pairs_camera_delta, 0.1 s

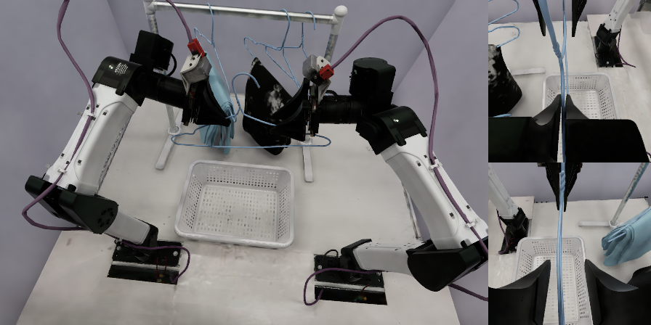R 73 -93 590, -98 -4 21, 15 -83 54, 40. L -44 -98 597, 96 26 13, -14 81 -57, 4. Camera 846, 2 -55 -83

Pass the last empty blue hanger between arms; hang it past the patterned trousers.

R: position x=+0 y=+8 z=-2 rotation rx=-1.3 ry=+0.3 rz=-0.2 grip=-1 | L: grip=-4
